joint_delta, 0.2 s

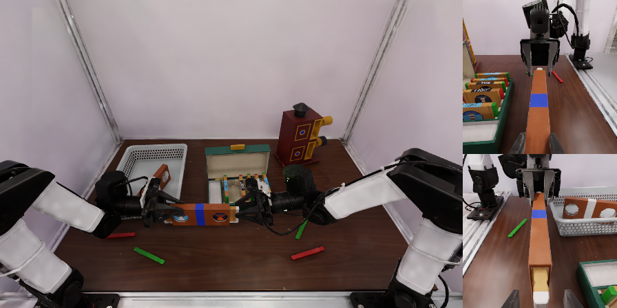R joints 46 101 40 41 -43 -14, 216 -15 129, 0 97 -25, 100 0 0, 36. L joints -19 91 18 61 70 12, 214 157 142, 1 -100 -7, -100 -1 0, 21. Camera -176 10 659, 77 0 -63, 0 -100 0

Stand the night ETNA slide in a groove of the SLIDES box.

R511510515497508509499 L500500500500500500479
